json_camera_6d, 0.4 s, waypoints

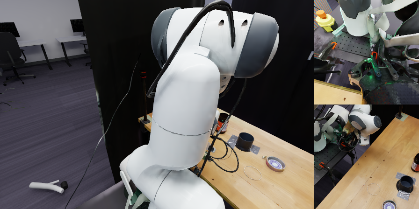R 98 332 714, -43 90 -1, -77 -37 52, 24. Camera 722, 0 -85 -53
{"arm": {"position": [0.098, 0.332, 0.714], "rotation": [-0.469, -0.232, -0.852, -0.770, -0.365, 0.523], "gripper": 0.024}}

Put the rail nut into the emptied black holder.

{"arm": {"position": [0.056, 0.403, 0.700], "rotation": [-0.500, -0.226, -0.836, -0.762, -0.345, 0.548], "gripper": 0.024}}
